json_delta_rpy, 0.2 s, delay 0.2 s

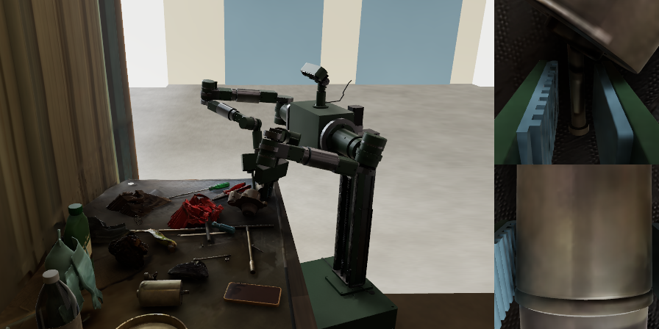R 253 -42 35, 8 41 -91, 98 -17 1, 52. L 252 26 30, 9 -19 -98, -92 -38 -1, 16. Camera 947 1676 818, -32 -88 -34, -94 34 0

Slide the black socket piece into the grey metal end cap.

{"right": {"position": {"x": -0.1, "y": 0.3, "z": -1.3}, "rotation": {"roll": 0.0, "pitch": 0.0, "yaw": 0.1}, "grip": 0.77}, "left": {"position": {"x": -0.9, "y": -0.7, "z": 10.7}, "grip": 0.15}}
